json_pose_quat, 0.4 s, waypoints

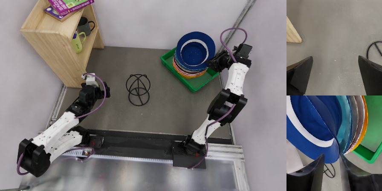R 462 -399 236, 71 28 -64, -39 -61 -69, 28. L 289 236 152, 92 -3 -40, 3 -99 16, 86. Camera -164 -47 958, 47 3 -88, 7 -100 0
{"right": {"position": [0.462, -0.399, 0.236], "rotation": [0.288, -0.842, 0.336, -0.309], "gripper": 0.028}, "left": {"position": [0.289, 0.236, 0.152], "rotation": [0.059, 0.834, 0.058, 0.546], "gripper": 0.086}}

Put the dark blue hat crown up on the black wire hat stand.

{"right": {"position": [0.463, -0.401, 0.236], "rotation": [0.282, -0.844, 0.335, -0.309], "gripper": 0.009}, "left": {"position": [0.289, 0.236, 0.153]}}
